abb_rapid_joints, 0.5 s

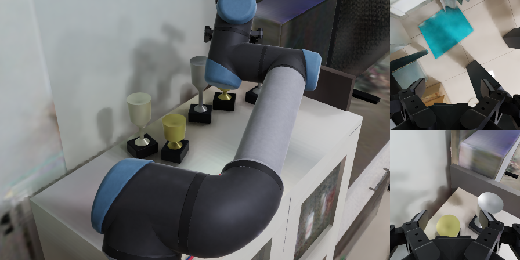R joints -264 -59 52 -133 -79 -9, 274 -1085 202, 28 -72 -63, -94 -35 -1, 78. L joints -203 -117 116 -89 -90 18, 329 256 9, 0 -1 -100, -66 -75 1, 85. Camera -119 -2 724, 34 -75 -57, -91 -42 0
T_ROB_R: MoveAbsJ [-263.8,-58.6,51.7,-132.7,-78.6,-8.8], vmax, fine, tool0;
T_ROB_R: g_MoveTo 78.2;
T_ROB_L: MoveAbsJ [-203.3,-116.5,115.9,-89.2,-90.3,18.3], vmax, fine, tool0;
T_ROB_L: g_MoveTo 84.9;

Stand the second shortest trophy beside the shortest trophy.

T_ROB_R: MoveAbsJ [-268.9,-50.2,42.2,-135.0,-75.5,-10.5], vmax, fine, tool0;
T_ROB_R: g_MoveTo 78.0;
